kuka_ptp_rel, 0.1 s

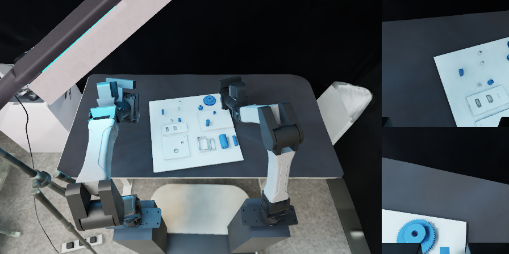R joints 13 117 66 23 -3 -3, 519 -125 53, 85 24 -47, 29 -96 2, 9. L joints 6 71 63 -35 15 10, 333 251 200, 73 -17 -66, -20 -98 4, 35. Camera -194 41 917, 55 -1 -84, -2 -100 0

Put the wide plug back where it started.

R: PTP_REL {A1 -0.03, A2 0.07, A3 -0.10, A4 0.22, A5 -0.05, A6 -0.08}
R: GRIP(0.0)
L: PTP_REL {A1 0.50, A2 0.22, A3 0.22, A4 0.07, A5 -1.72, A6 -1.29}
L: GRIP(34.0)
